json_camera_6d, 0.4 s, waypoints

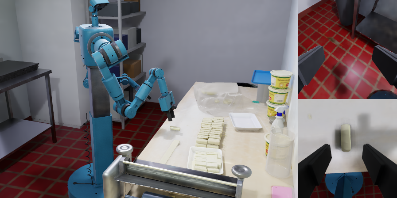R 143 118 1993, 27 94 23, -38 32 -87, 46. L -7 -22 2821, 67 56 48, 34 34 -88, 72. Base. Head -46 49. Camera 876, 0 -94 -34
{"right": {"position": [0.143, 0.118, 1.993], "rotation": [0.884, -0.145, -0.443, -0.382, 0.320, -0.867], "gripper": 0.046}, "left": {"position": [-0.007, -0.022, 2.821], "rotation": [0.657, -0.753, -0.033, 0.342, 0.336, -0.877], "gripper": 0.072}, "base": [0.000, 0.000, 0.000], "head": [-0.800, 0.850]}

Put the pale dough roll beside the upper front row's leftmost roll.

{"right": {"position": [0.160, 0.139, 2.002], "rotation": [0.888, -0.159, -0.431, -0.363, 0.331, -0.871], "gripper": 0.034}, "left": {"position": [-0.007, -0.022, 2.821], "rotation": [0.657, -0.753, -0.032, 0.342, 0.336, -0.877], "gripper": 0.072}, "base": [0.000, 0.000, 0.000], "head": [-0.798, 0.849]}
